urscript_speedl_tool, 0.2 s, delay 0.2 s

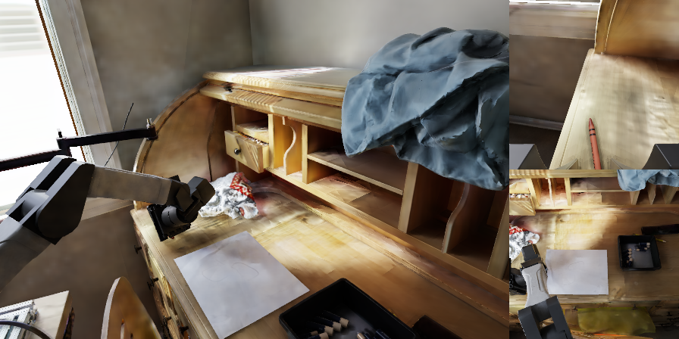R -287 500 740, -60 49 63, 73 2 68, 36. Camera 512, -3 39 92, 100 7 0

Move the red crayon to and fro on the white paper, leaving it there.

speedl(in_tool([0.032, -0.003, -0.013, -0.01, -0.01, -0.05]), a=5)
rq_move(255)
